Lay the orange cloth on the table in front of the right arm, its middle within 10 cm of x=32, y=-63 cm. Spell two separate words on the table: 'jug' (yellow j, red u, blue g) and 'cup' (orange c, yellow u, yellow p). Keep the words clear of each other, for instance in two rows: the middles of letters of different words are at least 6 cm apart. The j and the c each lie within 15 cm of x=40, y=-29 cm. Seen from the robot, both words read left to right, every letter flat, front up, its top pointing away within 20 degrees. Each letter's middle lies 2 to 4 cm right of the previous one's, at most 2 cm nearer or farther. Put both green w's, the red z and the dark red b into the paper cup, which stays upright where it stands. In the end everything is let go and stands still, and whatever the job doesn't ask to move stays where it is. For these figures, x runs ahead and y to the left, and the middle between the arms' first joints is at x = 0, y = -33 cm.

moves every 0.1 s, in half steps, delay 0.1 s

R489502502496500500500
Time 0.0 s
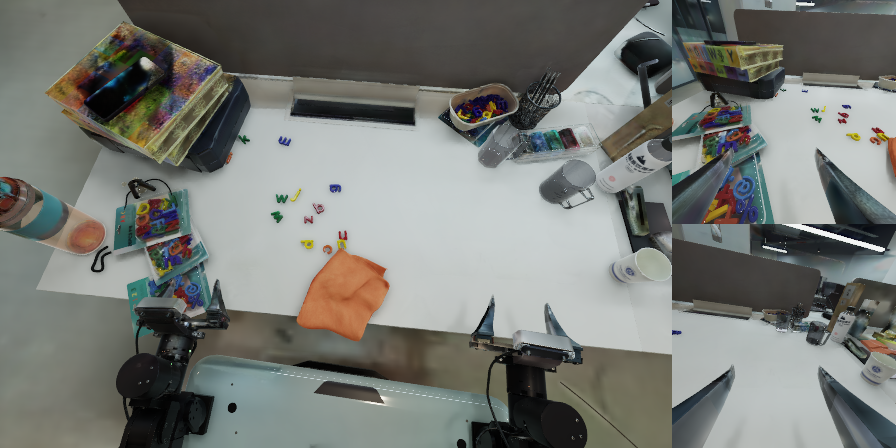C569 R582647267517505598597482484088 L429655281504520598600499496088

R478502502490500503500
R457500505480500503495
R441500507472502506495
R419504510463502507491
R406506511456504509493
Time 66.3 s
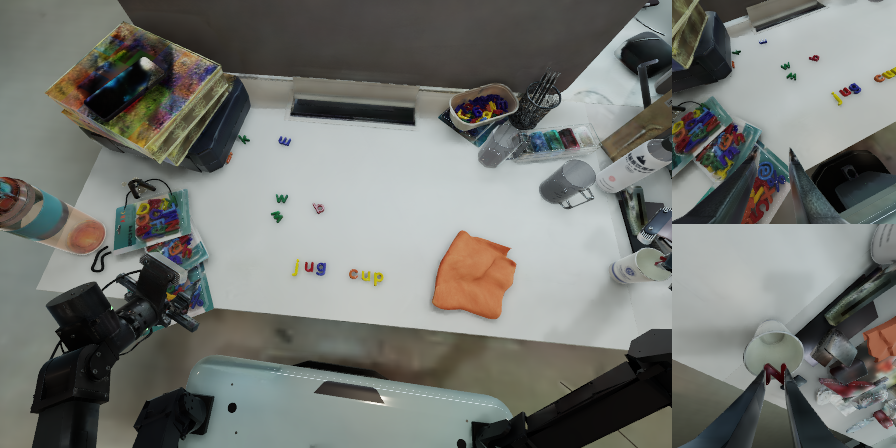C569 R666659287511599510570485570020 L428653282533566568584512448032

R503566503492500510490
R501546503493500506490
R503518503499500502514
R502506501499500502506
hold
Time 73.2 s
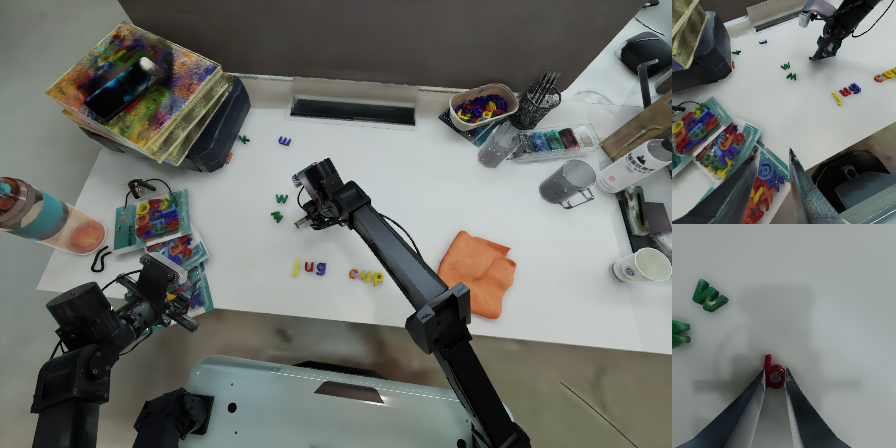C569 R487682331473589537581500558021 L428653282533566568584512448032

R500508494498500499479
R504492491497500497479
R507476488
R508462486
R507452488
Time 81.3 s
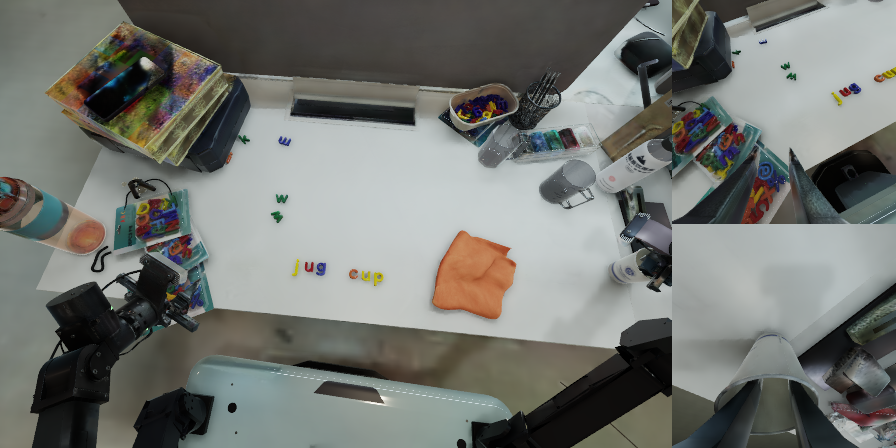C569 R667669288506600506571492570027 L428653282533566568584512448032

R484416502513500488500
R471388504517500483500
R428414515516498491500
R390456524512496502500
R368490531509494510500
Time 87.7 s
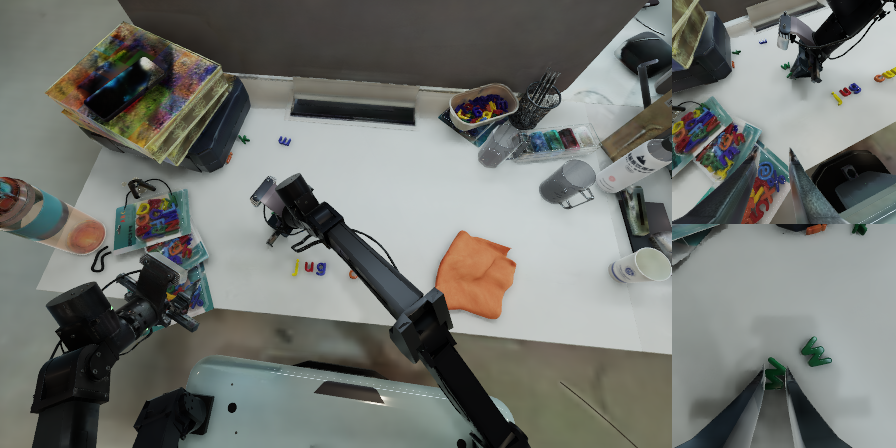C569 R461682325446576536554499584022 L428653282533566568584512448032

R514454491
R508462495
R501480498
R499492497
R499492497
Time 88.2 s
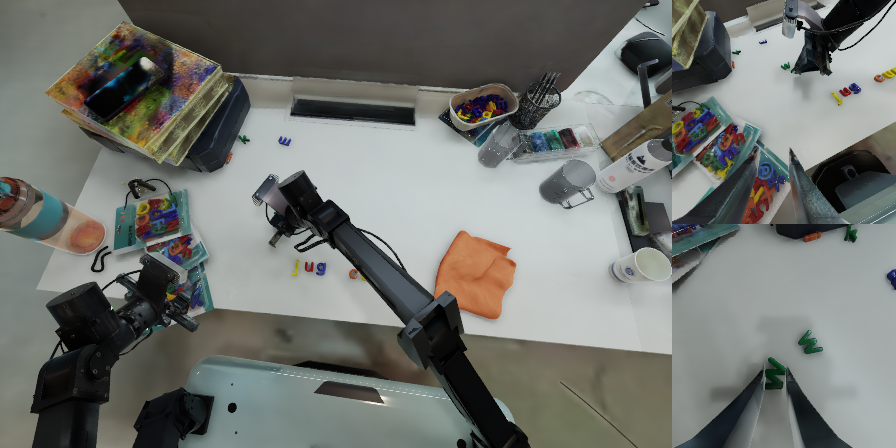C569 R463676323446577535554500584022 L428653282533566568584512448032

R498492499
R498492499
R498492499
R497494501
R499494502
R500496500
hold
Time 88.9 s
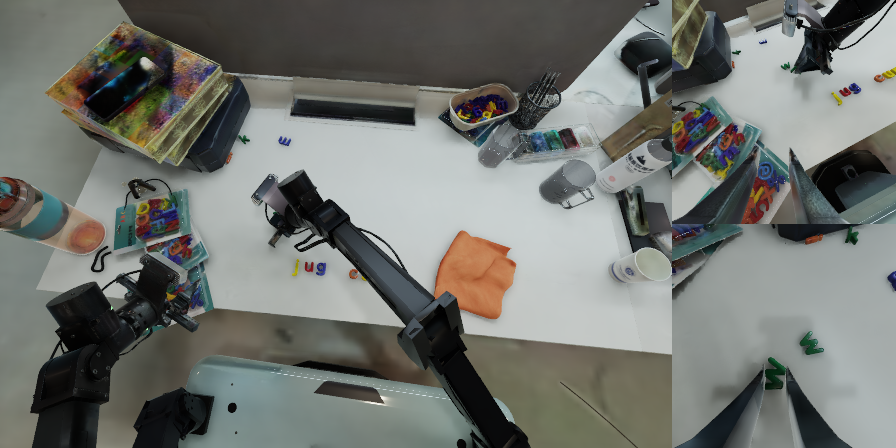C569 R463676323446576535554500584022 L428653282533566568584512448032

hold
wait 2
R528494500499502497490
R556490498498502495490
R597478499497504490490
R629474500496506488490
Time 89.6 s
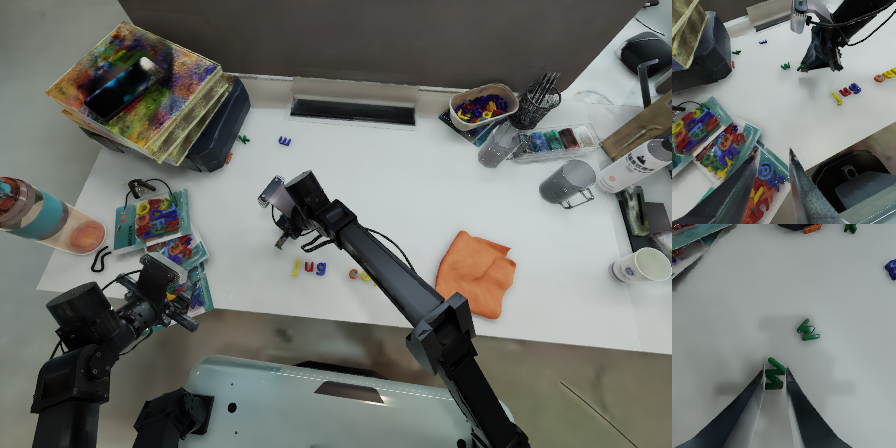C569 R470675321448579533554500584022 L428653282533566568584512448032

R641474496494506487490
R640478492492504486490
R640482487491502486490
R639482485491502486490
R639482485491502486490
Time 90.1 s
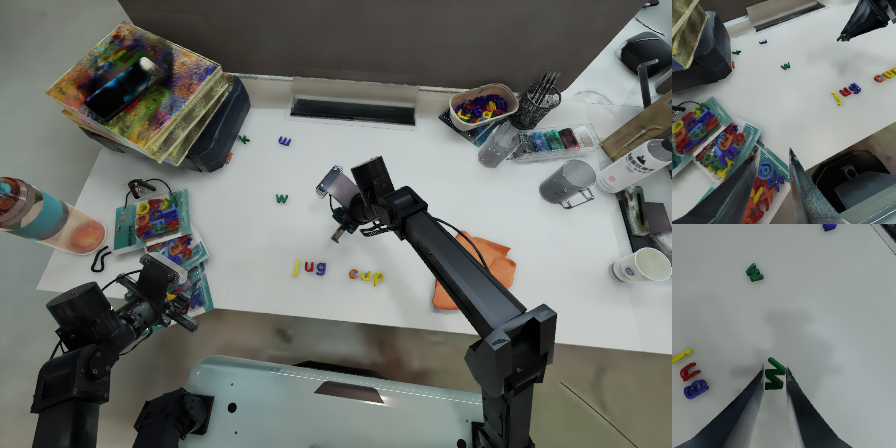C569 R504667321458584533559498581022 L428653282533566568584512448032

R641482485491502486490
R641484484489502485490
R640484481489502485490
R641484479489502485490
R640484477489502485490
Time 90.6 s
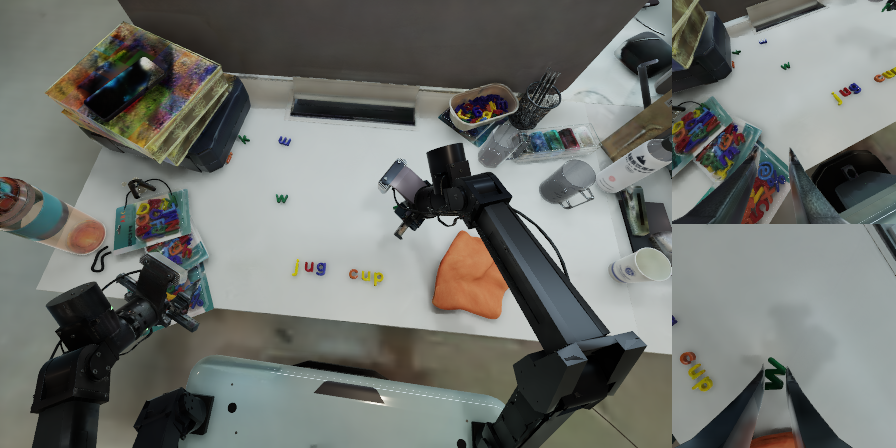C569 R538660320469590530562496578022 L428653282533566568584512448032

R639486474489502485490
R640486475491502484490
R641488473489502483490
R643490469489502483490
R642494465489504485490
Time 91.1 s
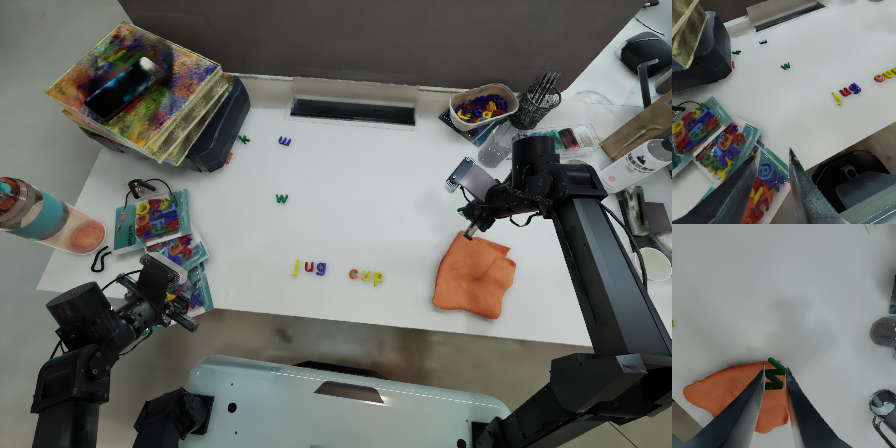C569 R572654316480594527565492576022 L428653282533566568584512448032

R641498462489504485490
R639502461489502485490
R639506457487502484490
R638510454487502484490
R638510452487502484490
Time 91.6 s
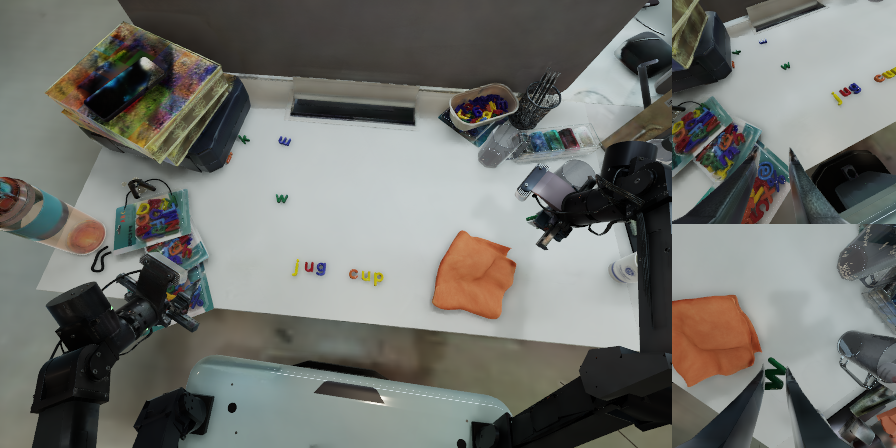C569 R607651308493597524568487573022 L428653282533566568584512448032

R637512450488502487490
R636514447488504487490
R633514444488504487490
R633516444488502487490
R630516445488502487490
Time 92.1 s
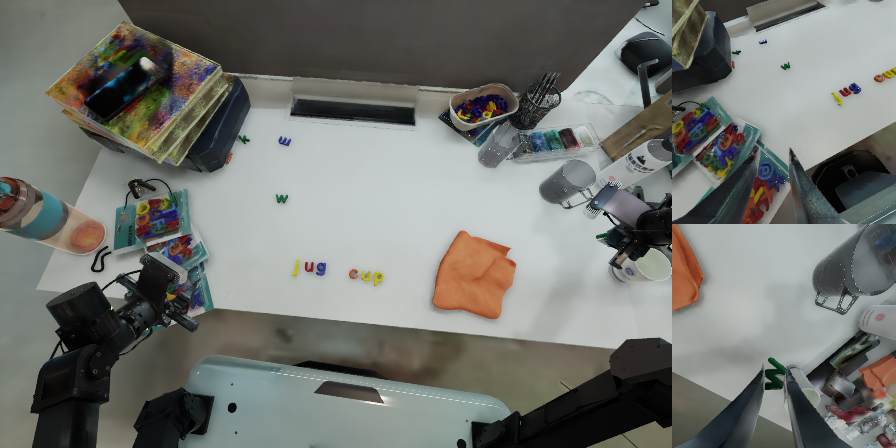C569 R641651298506598520569482570022 L428653282533566568584512448032

R629516444487504489490
R599516454488502491490
R568516462489502496490
R530514477492500499490
R504514489494498504490
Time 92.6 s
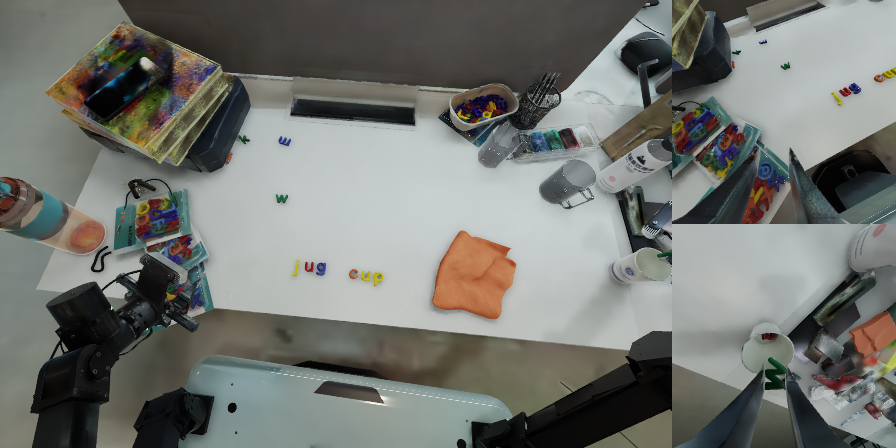C569 R666652289516597516570478568022 L428653282533566568584512448032

R497512492494498504490
R496512494494500504490
R495514496494500504490
R495514496
R498508495
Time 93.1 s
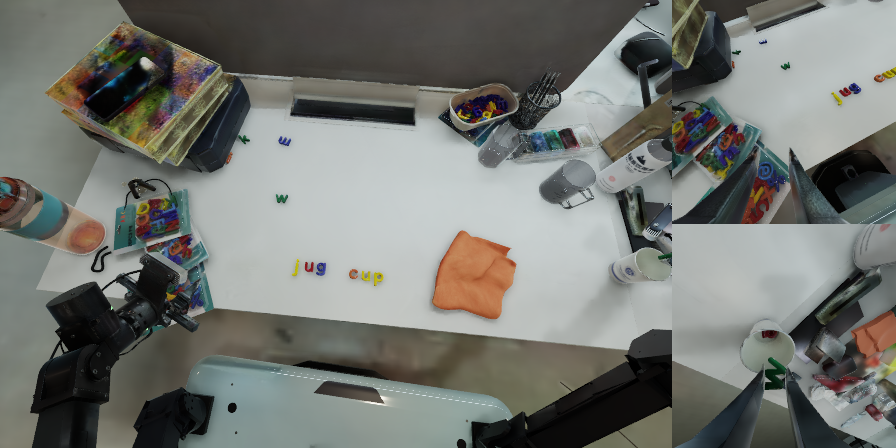C569 R667653288514598514570480569022 L428653282533566568584512448032

R500504496
R499504497
hold
hold
hold
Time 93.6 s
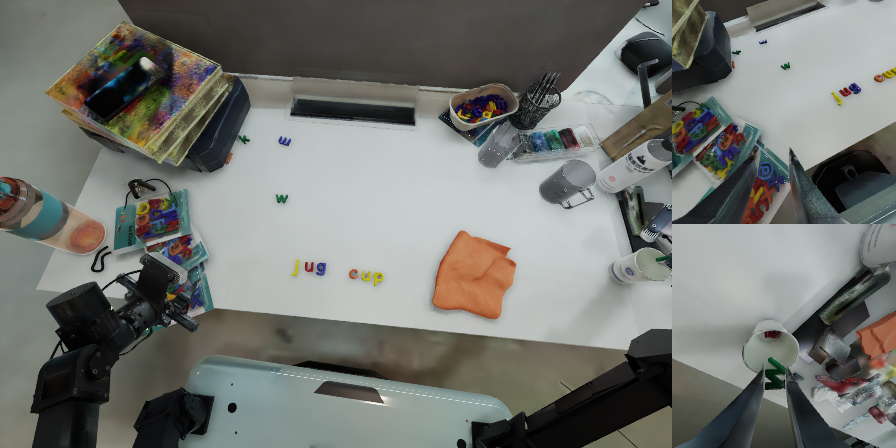C569 R667654288514598513570481569022 L428653282533566568584512448032

hold
R500512500499500502490
R500526500496500505490
R501552503493500508490
R501574503489500513490
R501566503491500512490
R500546500493500508490
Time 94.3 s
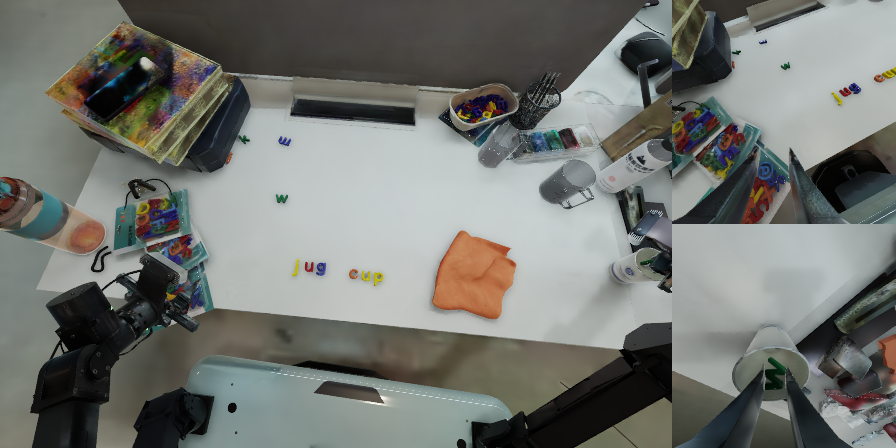C569 R667665288508599507571489570022 L428653282533566568584512448032

R497518501497500503514
R498506499499500502506
hold
hold
hold
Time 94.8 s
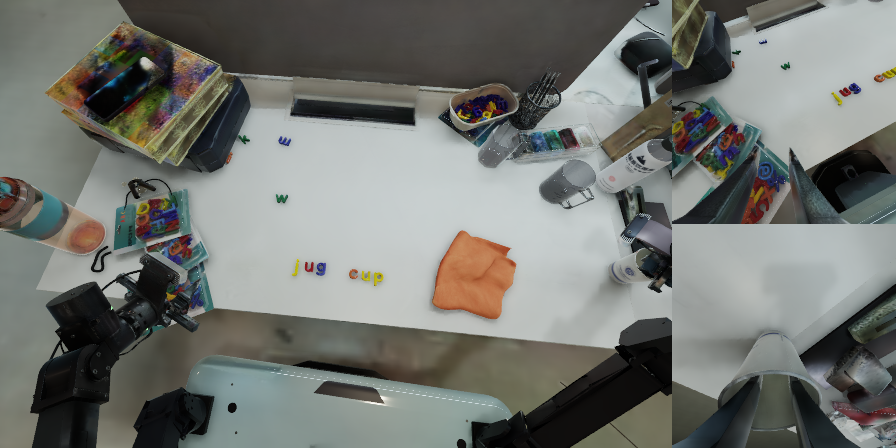C569 R667669288506600505571493570028 L428653282533566568584512448032

hold
hold
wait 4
R499476502503500497500
R498454499507500492500
R477416504513498488500
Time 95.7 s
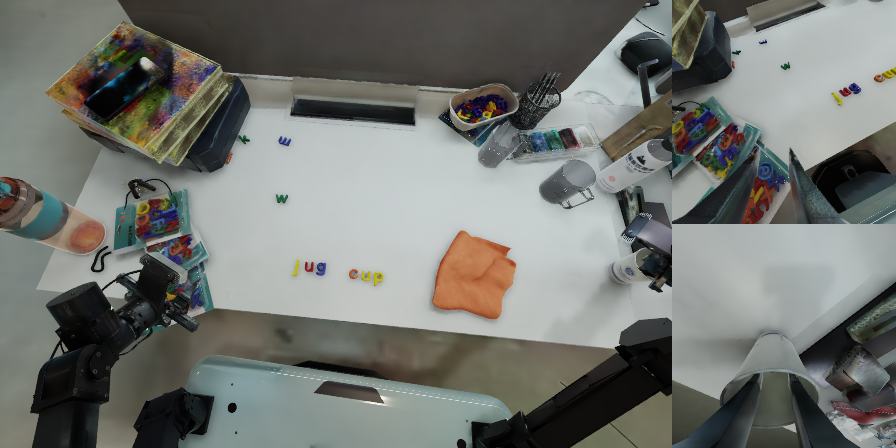C569 R666667288506600506571491570028 L428653282533566568584512448032

R460392510518498486500
R415426525515494499500
R378472534510492512500
R359504538505492521500
R361502539507494520500
